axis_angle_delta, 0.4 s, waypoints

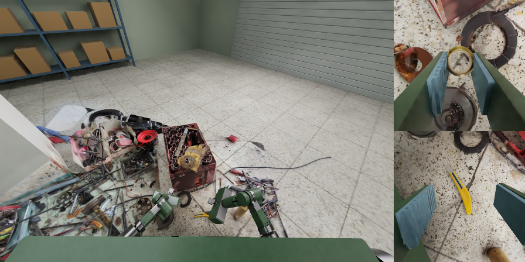R 392 -80 193, 18 38 -91, 91 -42 0, 60. L 475 150 93, 35 -9 -93, -26 -97 0, 23. Base. Camera 139 -1 1007, 73 0 -68, 0 -100 1

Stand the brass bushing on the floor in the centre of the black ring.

right position: 0.0 0.0 0.0; rotation: 0.77 0.31 -0.56 0.1; gripper: 6.0
left position: 0.9 -5.8 -4.0; rotation: -0.55 0.20 -0.81 0.1; gripper: 0.0
base: 0.0 0.0 0.0
